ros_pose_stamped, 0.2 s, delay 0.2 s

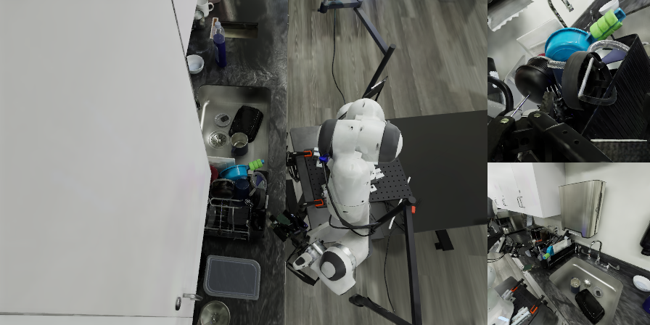R 353 223 342, 52 -85 -13, -73 -35 -59, 80. Camera 524 559 1489, -5 -44 -89, -99 12 0
pose: {position: {x: 0.3528, y: 0.2232, z: 0.3416}, orientation: {x: 0.510, y: -0.554, z: 0.646, w: 0.128}}
gripper: {position: 0.0802}

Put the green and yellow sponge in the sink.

pose: {position: {x: 0.3329, y: 0.2122, z: 0.3248}, orientation: {x: 0.377, y: -0.695, z: 0.601, w: 0.117}}
gripper: {position: 0.0878}
